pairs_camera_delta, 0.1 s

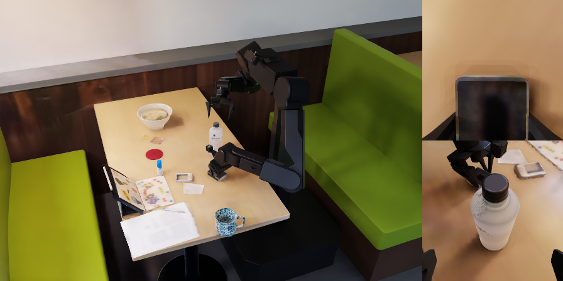R 39 -122 2026, -13 94 -32, -99 -9 15, 99. L 29 153 1911, -24 63 74, 71 -40 58, 57. Camera 1225, 0 -83 -56

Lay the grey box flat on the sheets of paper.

R: position x=+0 y=+0 z=+0 | L: position x=-1 y=-6 z=-4 rotation rx=-0.1 ry=-0.4 rz=+0.5 grip=-40
